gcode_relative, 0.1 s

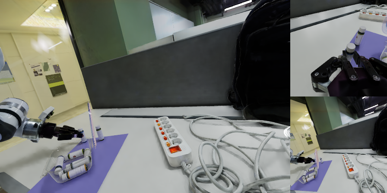R 520 335 50, 67 -55 -49, -63 -78 1, 22. Camera 150 -324 323, 82 52 -23, 48 -85 -22

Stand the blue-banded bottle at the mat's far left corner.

G91 G1 X-2.7 Y2.3 Z-1.2 A0.4 B0.5 C0.1 S50.0
